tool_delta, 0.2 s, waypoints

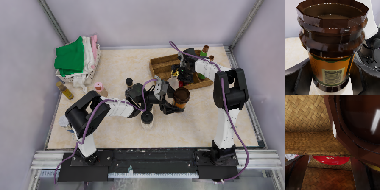R 191 831 545, -25 92 30, 97 24 9, 74. L 150 644 315, 97 -16 -17, -17 -2 -98, 61. Camera 860, -3 87 49, 100 4 0

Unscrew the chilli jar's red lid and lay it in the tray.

R499491458499494500499 L500500500500500500487
